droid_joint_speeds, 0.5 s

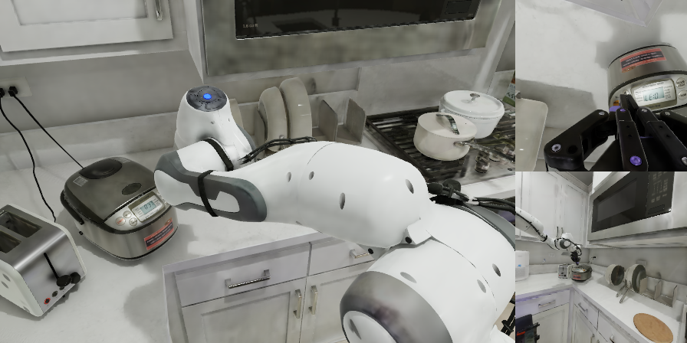R joints 8 -12 12 -122 -1 138 5, 571 214 257, 44 13 -89, -27 96 1, 0. Camera -153 253 810, 78 -24 -58, -30 -95 0

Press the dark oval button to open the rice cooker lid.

[0.10, 0.56, 0.04, 0.52, -0.26, 0.33, 0.09, 1.00]
